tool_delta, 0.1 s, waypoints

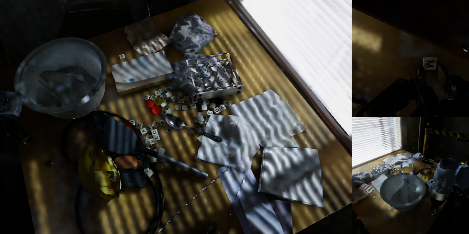R -491 750 328, 0 100 0, -77 0 64, 25. Camera 768, -3 89 46, 100 3 0

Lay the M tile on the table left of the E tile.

R500500500500500500499
